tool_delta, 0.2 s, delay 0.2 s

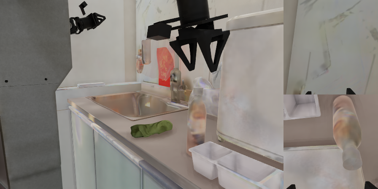R 126 16 422, 22 97 11, -46 1 89, 58. L -224 -219 1189, 68 -30 67, 65 -16 -74, 30. Camera 1002, 0 18 98, 100 0 0

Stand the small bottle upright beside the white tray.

R497517497499500500501 L500500500500500500501
